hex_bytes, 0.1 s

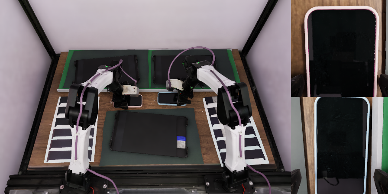R 158 910 582, -35 94 2, 3 -1 100, 88. L -110 937 577, 35 94 -2, 0 -2 -100, 88. Camera 953, -1 84 54, 100 1 0

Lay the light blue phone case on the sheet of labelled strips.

8057FD7FD800800800000800800800800800800000
